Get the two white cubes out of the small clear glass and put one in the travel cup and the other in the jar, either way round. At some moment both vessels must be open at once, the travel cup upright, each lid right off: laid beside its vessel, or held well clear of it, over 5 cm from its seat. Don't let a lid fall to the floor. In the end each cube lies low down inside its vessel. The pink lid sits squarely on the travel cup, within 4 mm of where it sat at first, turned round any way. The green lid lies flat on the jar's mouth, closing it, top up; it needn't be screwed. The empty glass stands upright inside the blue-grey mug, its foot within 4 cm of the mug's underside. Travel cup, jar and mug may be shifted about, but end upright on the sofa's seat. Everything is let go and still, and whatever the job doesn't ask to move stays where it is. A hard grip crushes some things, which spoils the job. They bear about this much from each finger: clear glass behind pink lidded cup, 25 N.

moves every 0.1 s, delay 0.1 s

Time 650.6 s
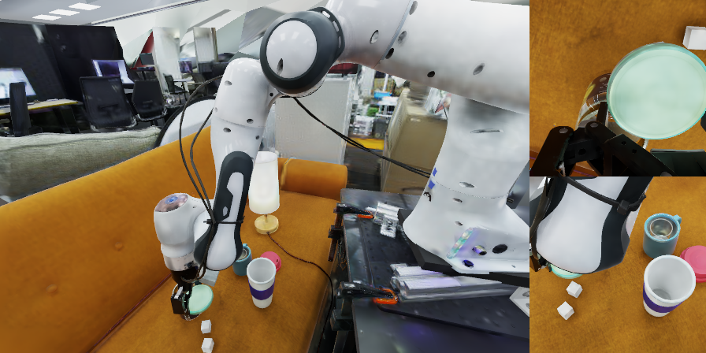C528 R444651343496600497491496400085e517498355

R545498485502498499490
R537497489e499479481
R536502489e498485478
R533505488502498500490
R535510486
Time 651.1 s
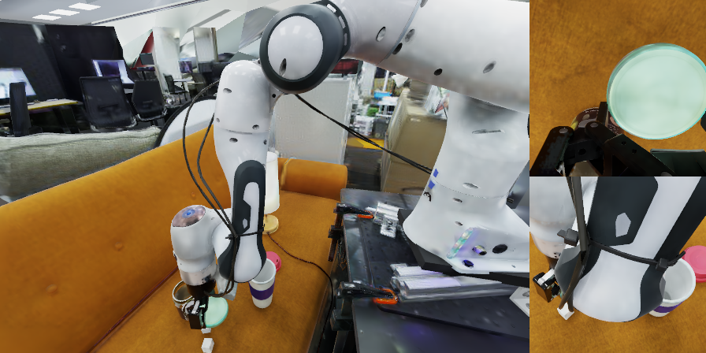C528 R455656337497600497494497400085e516496350

R528508489
R528514488
R527518488501499500490
R528523487
R521516491
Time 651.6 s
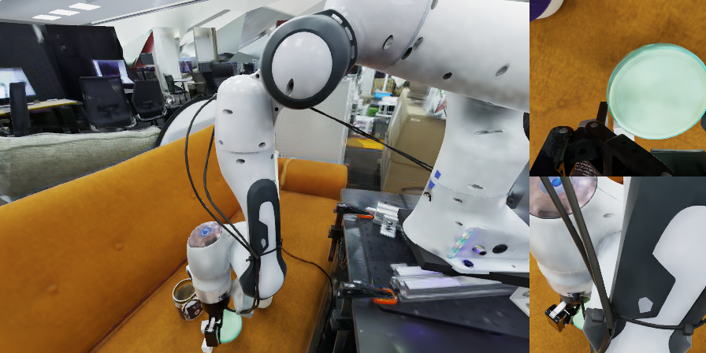C528 R466663330497600499497499400085e515500342

R519516492
R514514494
R512513495500500501490
R508509497
R505509498
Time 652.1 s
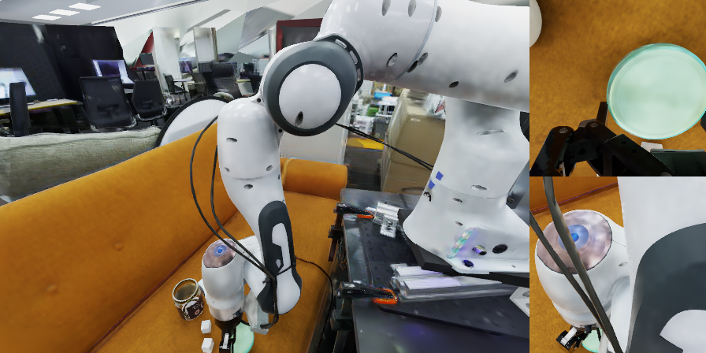C528 R473671325498600499498499400085e514506336

R502508500
R501506500
R499506501
R499506502
R498505503
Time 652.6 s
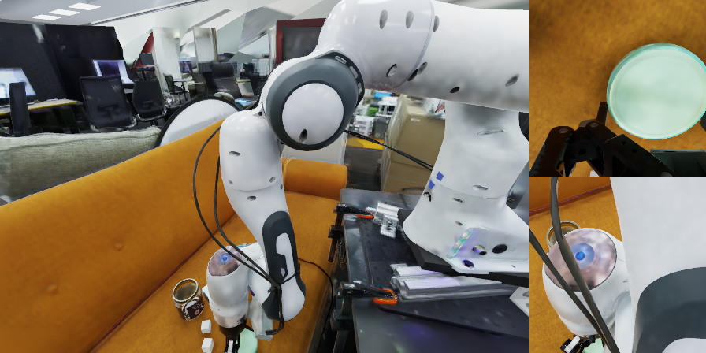C528 R475676324498600498498498400085e515510335

R498506503
R497506503
R497504502
R497501502
R498501502
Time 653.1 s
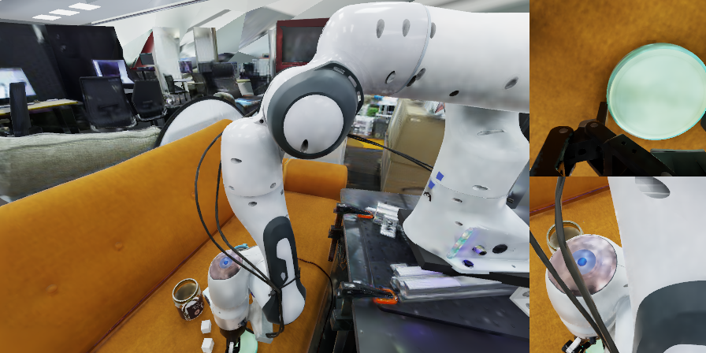C528 R475678324498600498498498400085e515512335

R499501502
R499501502
R499501502
R499501502
R499501502
R499501503
R499501503500501501514
R499501502
R499501502
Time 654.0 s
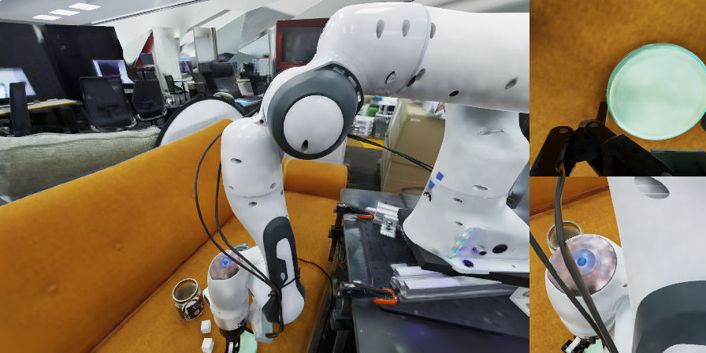C528 R475678324498600498498498400087e515513335

R499500502
R499498502
R499497502
R499496501
R500496500
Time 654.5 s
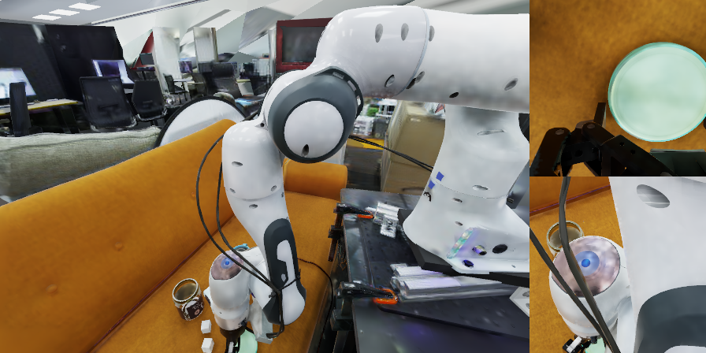C528 R475679325497600498498498400089e515514335

R500496500
R501497500
R501493501
R501489501
R501478501
R502469500
R493463500501503498500
